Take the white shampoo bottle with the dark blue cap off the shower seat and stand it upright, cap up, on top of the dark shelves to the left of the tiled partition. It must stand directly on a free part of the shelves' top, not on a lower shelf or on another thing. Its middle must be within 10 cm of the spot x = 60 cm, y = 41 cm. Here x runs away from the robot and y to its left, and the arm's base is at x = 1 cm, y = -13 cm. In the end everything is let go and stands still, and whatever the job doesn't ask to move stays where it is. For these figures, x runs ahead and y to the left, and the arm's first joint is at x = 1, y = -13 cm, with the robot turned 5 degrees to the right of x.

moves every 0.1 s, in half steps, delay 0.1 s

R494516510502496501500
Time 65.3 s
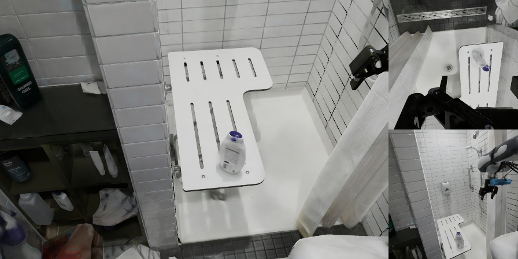C551 R596629382489599513401490495088e575565256

R488532517504492501500
R475564534509484502500
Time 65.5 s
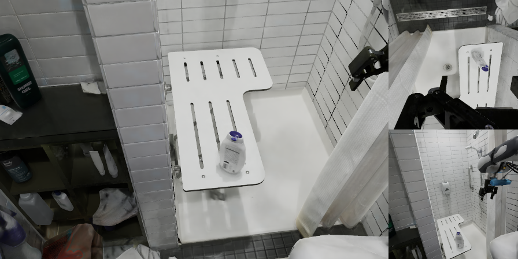C551 R595632383488598514401489492088e576565256

R467580545511480504500
R465594551512478506500
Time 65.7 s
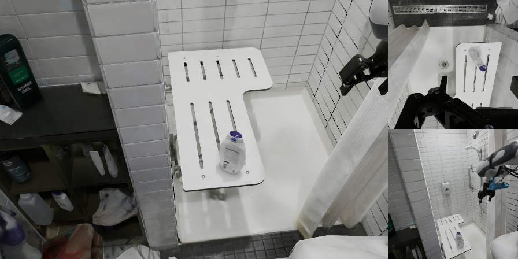C551 R591640388486598517402489484088e578564259

R463596554512476506500
R462596556512476506500
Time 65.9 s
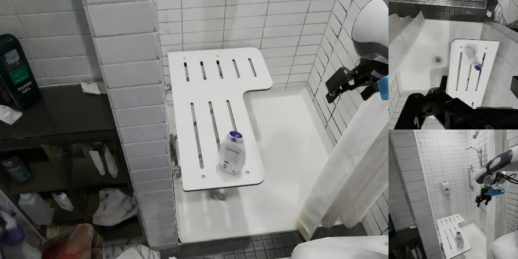C551 R588650393483597519404488475088e580562264

R462596556513476505500
R464596556514476507500
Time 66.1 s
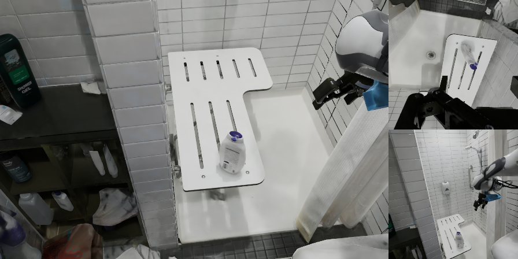C551 R583660398480596522407488465088e582560272

R463596554514476507500
R464596556513476505500
